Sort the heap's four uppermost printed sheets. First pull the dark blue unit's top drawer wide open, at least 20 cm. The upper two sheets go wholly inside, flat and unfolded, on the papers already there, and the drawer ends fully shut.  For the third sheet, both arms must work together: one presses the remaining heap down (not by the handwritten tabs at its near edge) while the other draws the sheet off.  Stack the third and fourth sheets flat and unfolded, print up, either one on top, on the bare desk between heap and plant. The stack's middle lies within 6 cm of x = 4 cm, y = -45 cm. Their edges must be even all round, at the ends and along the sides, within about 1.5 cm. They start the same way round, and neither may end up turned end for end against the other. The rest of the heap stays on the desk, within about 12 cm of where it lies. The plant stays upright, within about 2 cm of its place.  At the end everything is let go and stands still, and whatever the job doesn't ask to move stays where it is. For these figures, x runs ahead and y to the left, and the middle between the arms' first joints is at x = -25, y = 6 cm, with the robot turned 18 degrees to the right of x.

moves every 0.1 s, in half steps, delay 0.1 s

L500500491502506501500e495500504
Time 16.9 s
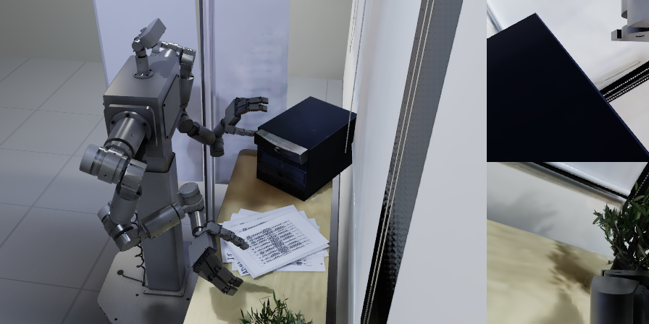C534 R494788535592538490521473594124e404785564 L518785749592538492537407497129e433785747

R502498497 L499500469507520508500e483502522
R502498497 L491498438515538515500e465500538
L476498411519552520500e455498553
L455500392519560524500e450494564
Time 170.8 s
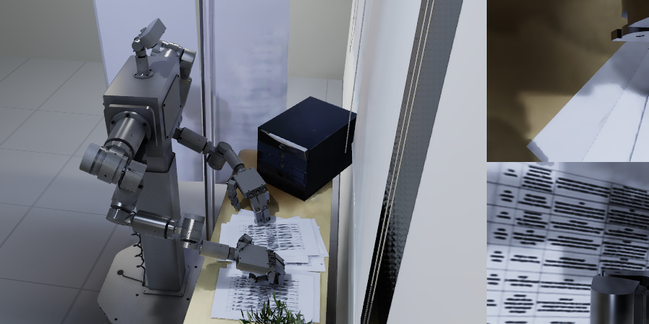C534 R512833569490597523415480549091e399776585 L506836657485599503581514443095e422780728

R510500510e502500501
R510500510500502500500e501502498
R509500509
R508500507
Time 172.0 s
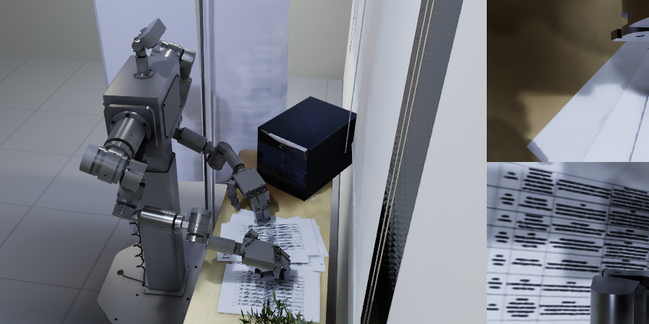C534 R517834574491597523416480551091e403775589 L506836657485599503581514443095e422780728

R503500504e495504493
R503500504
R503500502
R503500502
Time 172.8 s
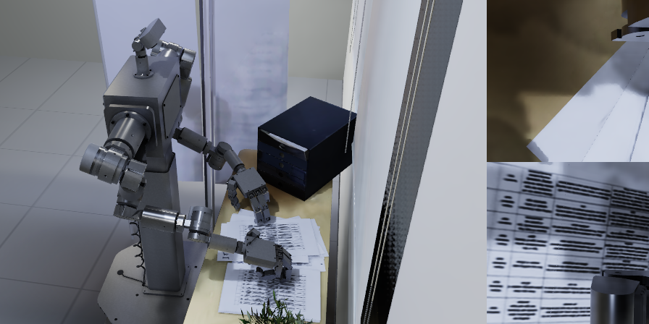C534 R518834575491597523417480551091e404775589 L506836657485599503581514443095e422780728

R503500502500502500500
R503500502
hold
hold
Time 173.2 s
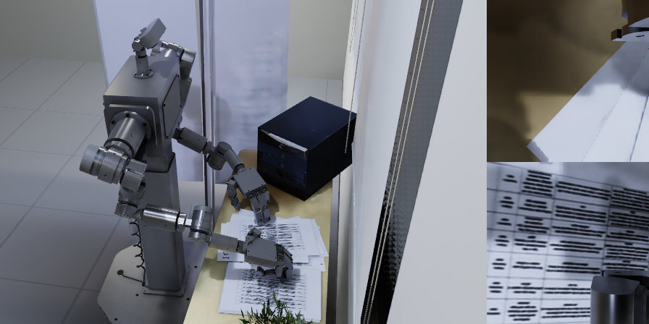C534 R519834576491597523417480552091e404774590 L506836657485599503581514443095e422780728

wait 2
R496500495
R492500493
R489500491
R490500490
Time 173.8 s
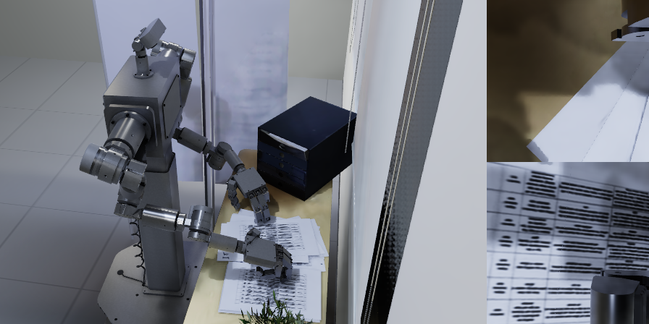C534 R518833575491597524417479552093e404774590 L506836657485599503581514443095e422780728

R494490494
R498478499
R496480507500498500500
R494486515503496499500
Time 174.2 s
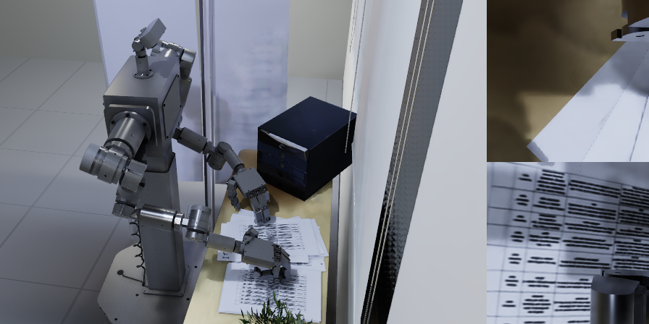C534 R516831574491597524417479552094e402774590 L506836657485599503581514443095e422780728

R493490521503494499500
R490490522502494501500
R490492522503494502500
R491492520504494500500e484506487
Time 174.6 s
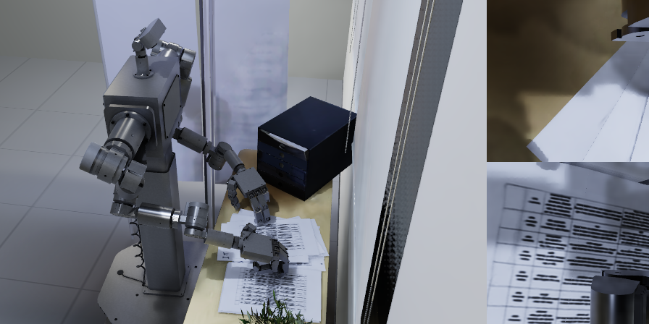C534 R514829579489596525415478548094e400774590 L506836657485599503581514443095e422780728

R495494513e488506489
R495498509
R495496513500496500500
R494494515
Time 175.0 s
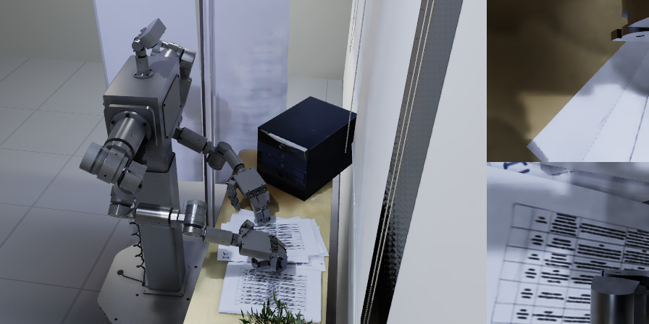C534 R513828583488596527414477545094e398774589 L506836657485599503581514443095e422780728

R495494513503496499500
R495494513e493504492
R498494512503498499500
R495498509500496500500
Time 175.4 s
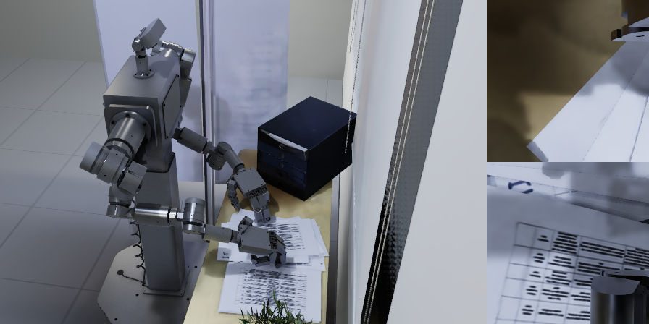C534 R512827586488595529413476543094e397775589 L506836657485599503581514443095e422780728

R498496508
R498496508502498501500
R498498508
R496498507500498500500
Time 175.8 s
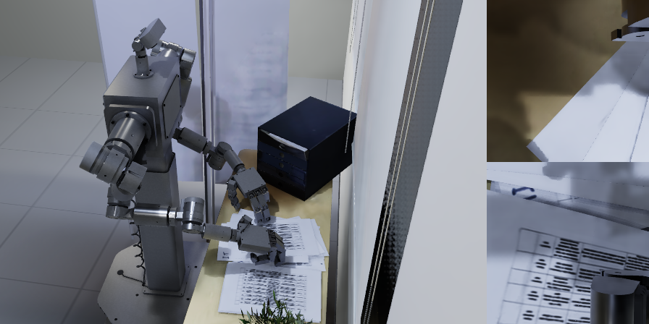C534 R511826587487595529412476541094e396775588 L506836657485599503581514443095e422780728

R497496505
R497496505501498498500
R500498504
R500498504
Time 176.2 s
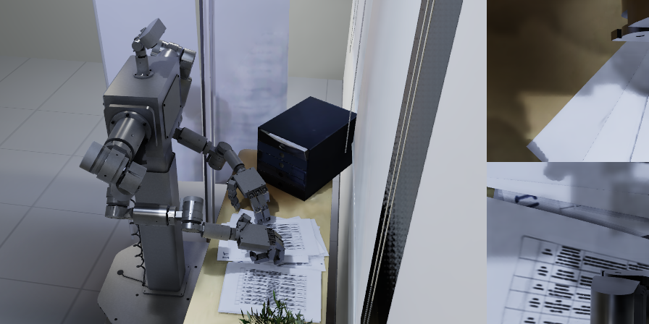C534 R511826588487595529411476540094e396775588 L506836657485599503581514443095e422780728

R498498503502498501500
R498498503
R500498504
R500498504
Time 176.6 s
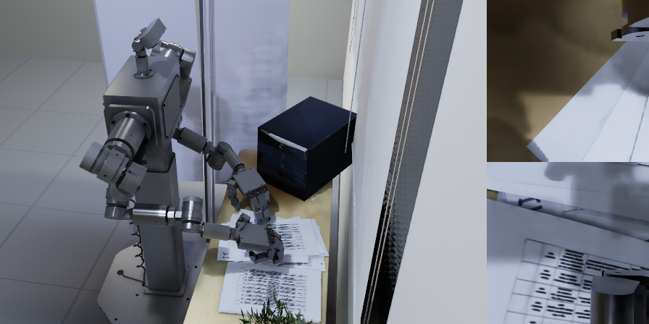C534 R510826589486595529411475539094e395775588 L506836657485599503581514443095e422780728

R500498504
R498498503
R498498503500498500500
R498498503
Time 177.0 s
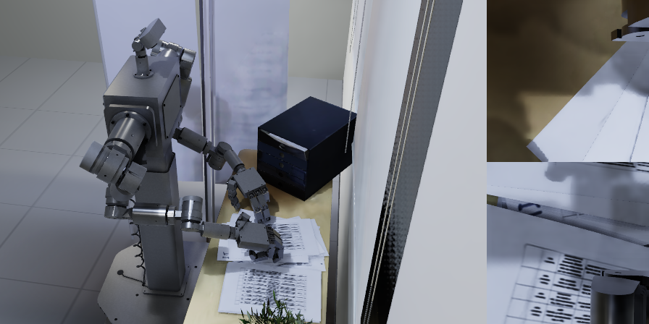C534 R510826590486594530411475538094e395775588 L506836657485599503581514443095e422780728

R500496504
R500498504501498498500
hold
hold
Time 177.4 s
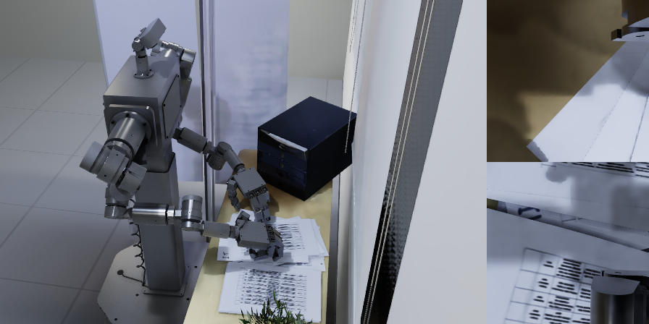C534 R510825591486594530410475537094e395775588 L506836657485599503581514443095e422780728

hold
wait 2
R500508504503500502500
R501516510506502501500
R503520511506502501500
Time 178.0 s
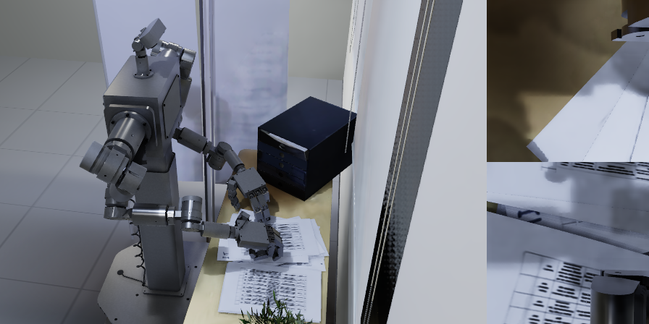C534 R510827592486594532411474537094e395775587 L506836657485599503581514443095e422780728

R502520508506500501500
R502516505
R501514503
R502514501
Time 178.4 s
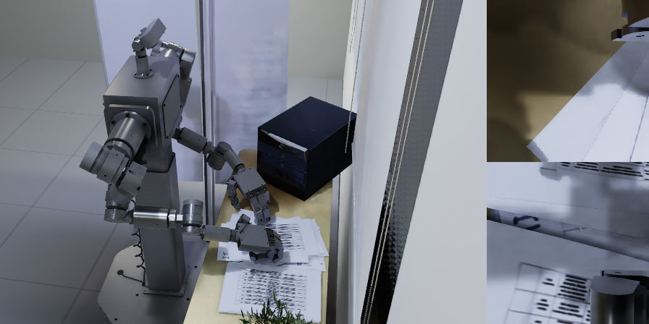C534 R510830594485593534411472536094e395776585 L506836657485599503581514443095e422780728

R500514500
R498508492
R498502483
R496504479
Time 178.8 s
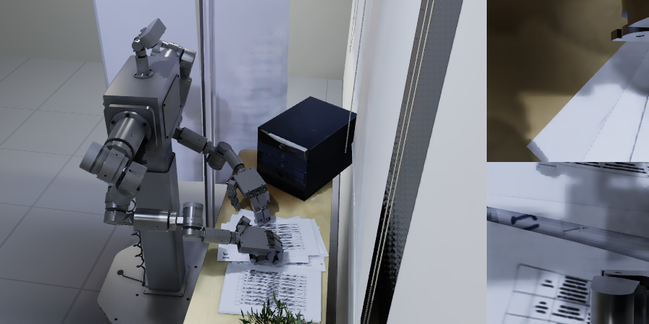C534 R510832593485592536411472536094e395777583 L506836657485599503581514443095e422780728

R494504478e498502492
R493504480e498502495
R494502483
R495502481
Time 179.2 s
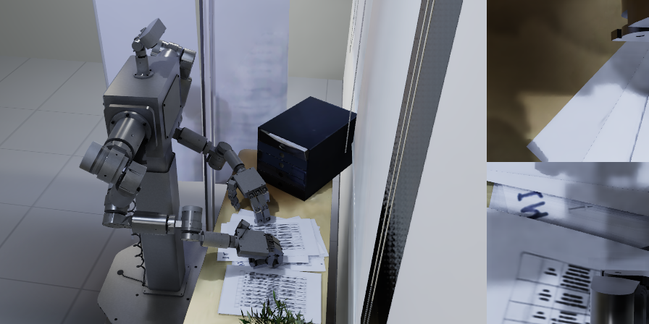C534 R509832589486592536411472536095e394778581 L506836657485599503581514443095e422780728

R493504480
R493504480
R495502481
R493504480
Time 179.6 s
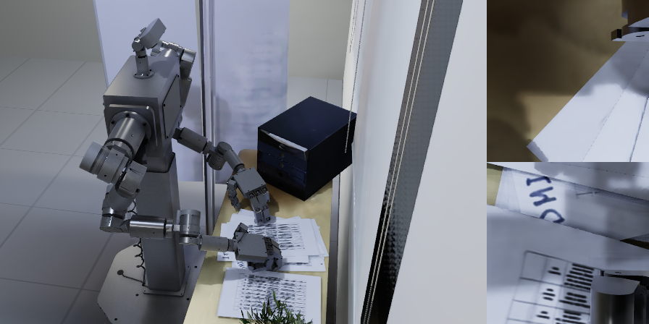C534 R508832585486592536411472536095e393779577 L506836657485599503581514443095e422780728

R493504480
R493502480
R493502480e497500494
R493502480e496500495
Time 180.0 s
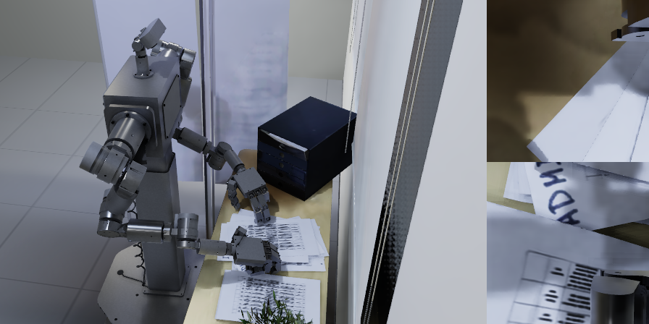C534 R507833580486593535411473536096e392780573 L506836657485599503581514443095e422780728

R494500483
R494502483
R493502480
R495492493
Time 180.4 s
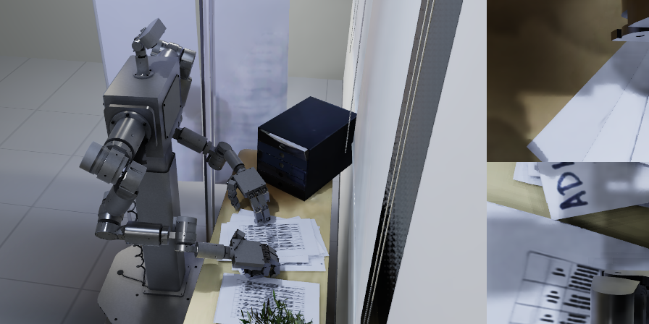C534 R505833577486592536411472536096e391780572 L506836657485599503581514443095e422780728

R500482509497500501500
R498478512496500500500
R495474509497500498500
R493474505496500500500
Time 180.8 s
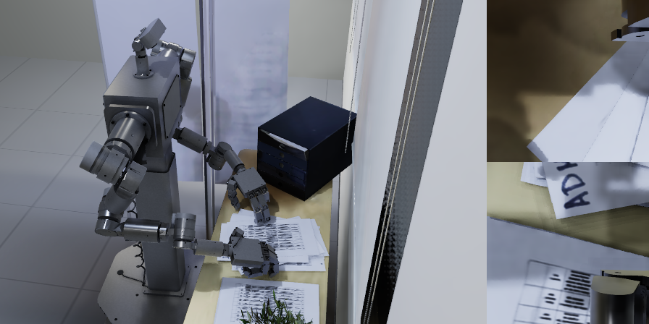C534 R504829577486593533411474536096e390779576 L506836657485599503581514443095e422780728

R492474507496500500500
R490474506494500499500
R490476506
R490476506496500500500
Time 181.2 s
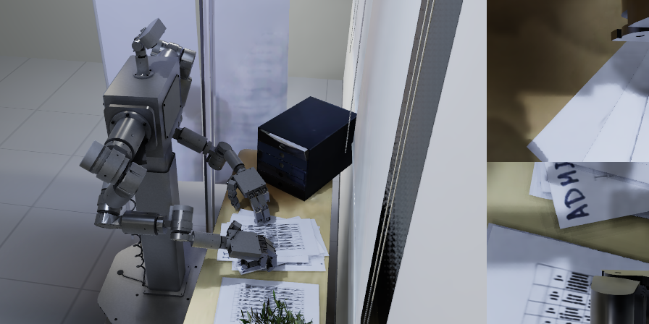C534 R502824579486595529411476537096e389777581 L506836657485599503581514443095e422780728

R491474504496498500500
R494486503e491498500
Re493502492
hold
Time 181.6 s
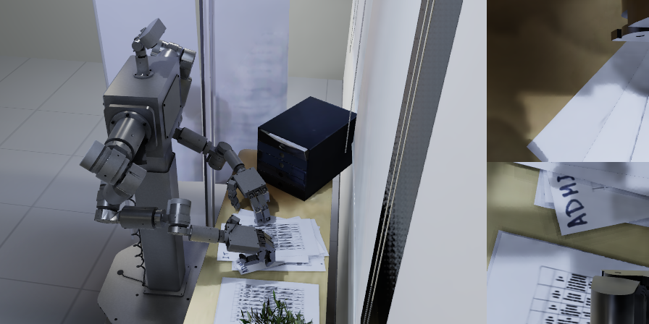C534 R501820580486595528410476537096e388775584 L506836657485599503581514443095e422780729

hold
hold
R495492493500500500507 L499490502
R487486486500500500507 L499478502
R485486485498500499511 L497476501
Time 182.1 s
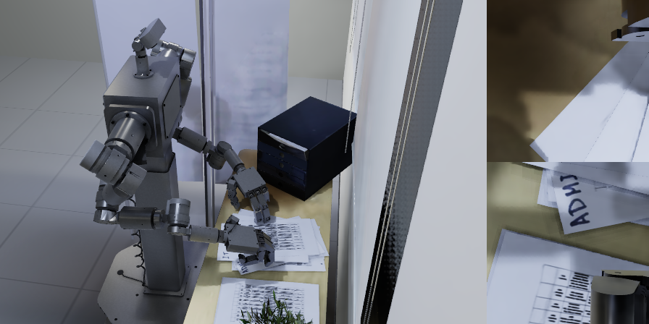C534 R500819578487595527410477537100e387775583 L506835658484599504581515443096e421780729

R484486487500500500509 L496478503
R485486485500500500511 L491482509
R485486485500500500508 L484484512
R485484485500500500509 L480488512500500500507
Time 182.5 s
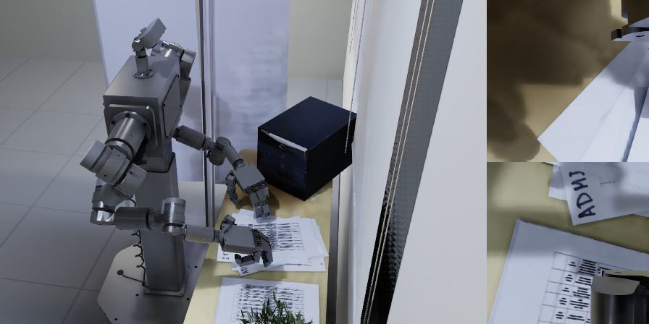C534 R497816575487595527410477538113e384775582 L504831660484599504581515444096e418780731

R485484485500500500506 L479490513500500500507
R485484485500500500506 L479490513500498500507
R485484485500500500505 L479490513500498500505
R487484486 L479490513500500500506
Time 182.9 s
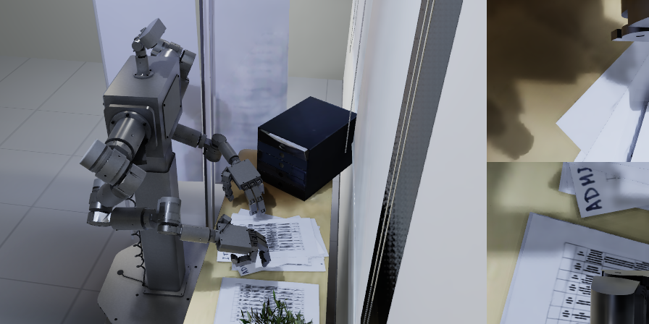C534 R494813571487595527410477538120e382775580 L500829662484599504582515444103e413780733

R487484486 L479488513500500500505
R487482486 L479488513500500500507
R487482486 L478490515500500500505
R488482484 L476490514500500500507
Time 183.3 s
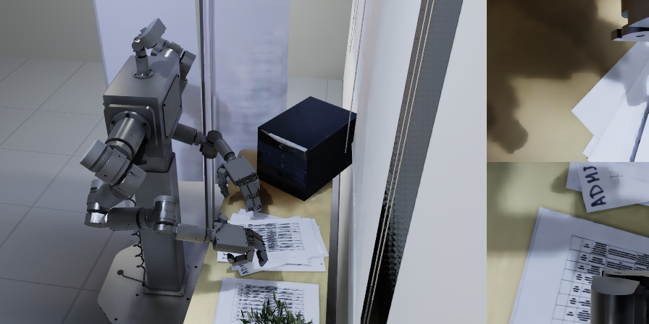C534 R491809568487595527410477538121e381775579 L495827665484599504582515444109e408779735

R489484487 L479490513500500500506
R493490492 L487494507
R497498496 L488494505500500500505
L486492508500500500505
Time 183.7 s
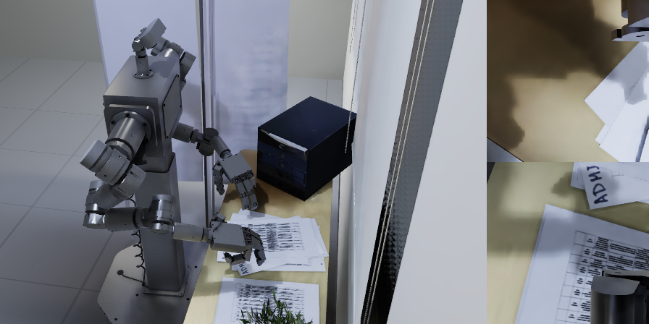C534 R490807567487595527410477538121e380775578 L492825667485599504582515445115e405779737

L488494509
L489492508
L489492508
L489492508
